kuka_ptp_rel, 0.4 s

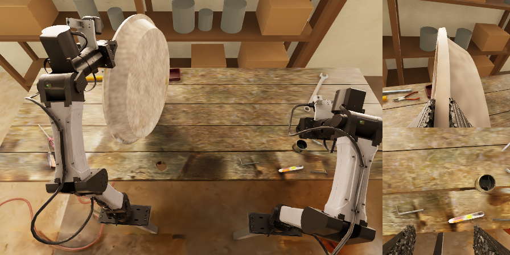R joints -14 77 99 -84 -7 -11, 274 -354 308, 47 1 -88, -1 -100 -1, 51. L joints 7 92 130 -53 21 -3, 416 301 517, 94 -25 -25, -22 -96 15, 14. Camera -114 27 930, 51 3 -86, 6 -100 0

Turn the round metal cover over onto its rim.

R: GRIP(51.3)
L: PTP_REL {A1 0.16, A2 0.05, A3 -0.02, A4 0.01, A5 0.25, A6 -0.06}
L: GRIP(0.0)
